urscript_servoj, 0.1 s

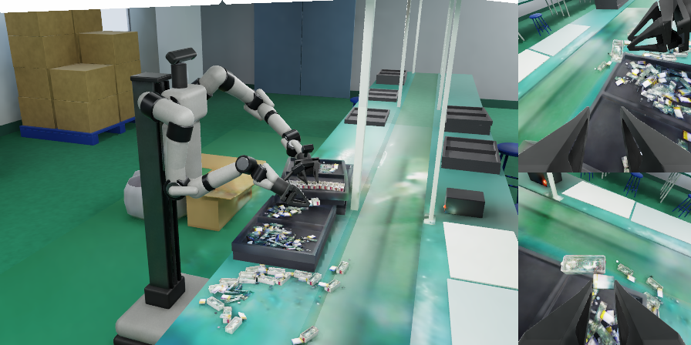R joints 15 6 -10 -134 -30 55 -29, 536 -129 192, 83 20 -51, 34 -92 20, 28. L joints -38 52 -57 -101 40 2 -19, 507 59 202, 47 -75 -45, -87 -49 -10, 39. Camera 920 -1652 875, -32 88 -34, 94 35 0
servoj([0.2550, 0.0973, -0.1762, -2.3455, -0.5270, 0.9582, -0.5085]) # right
rq_move(177) # right
servoj([-0.6713, 0.9149, -0.9982, -1.7581, 0.7042, 0.0409, -0.3359]) # left
rq_move(144) # left

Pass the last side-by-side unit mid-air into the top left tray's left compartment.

servoj([0.2475, 0.1212, -0.3393, -2.3363, -0.5604, 0.9643, -0.4303]) # right
rq_move(206) # right
servoj([-0.6732, 0.8913, -1.0000, -1.7579, 0.6978, 0.0588, -0.3137]) # left
rq_move(141) # left
